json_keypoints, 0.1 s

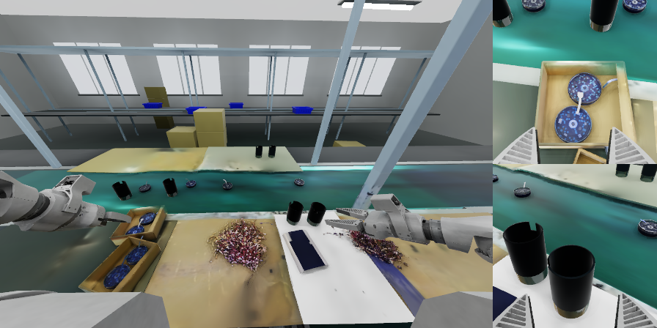R 270 -342 102, 66 48 -58, 60 -80 1, 87. L 208 496 146, 51 9 -86, 17 -98 0, 71. Base. Camera -121 26 574, 87 0 -49, 0 -100 0
{"right": {"points": [191.3, -400.0, 171.8, 238.0, -299.2, 101.7, 301.9, -384.7, 102.6]}, "left": {"points": [147.0, 485.2, 248.5, 216.1, 451.1, 145.8, 200.2, 541.1, 145.9]}, "base": [0.0, 0.0, 0.000]}

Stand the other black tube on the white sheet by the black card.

{"right": {"points": [189.6, -399.6, 197.0, 235.6, -298.2, 126.8, 300.5, -385.0, 127.6]}, "left": {"points": [146.8, 485.1, 248.6, 216.2, 450.1, 145.9, 199.8, 542.1, 146.0]}}
